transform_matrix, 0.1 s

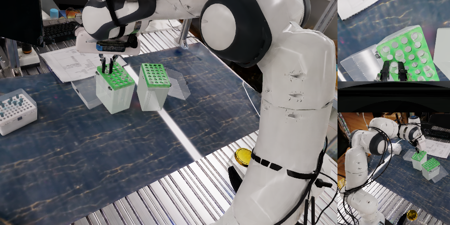R 646 53 151, 0 0 -100, -36 -93 0, 14. Camera -51 442 774, 49 -53 -69, -55 -80 23
matrix: 0.933 -0.359 0.000 0.646 -0.359 -0.933 0.002 0.053 -0.001 -0.002 -1.000 0.151; gripper: 0.014

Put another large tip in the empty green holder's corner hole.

matrix: 0.934 -0.357 -0.009 0.641 -0.357 -0.934 -0.005 0.052 -0.006 0.008 -1.000 0.157; gripper: 0.008
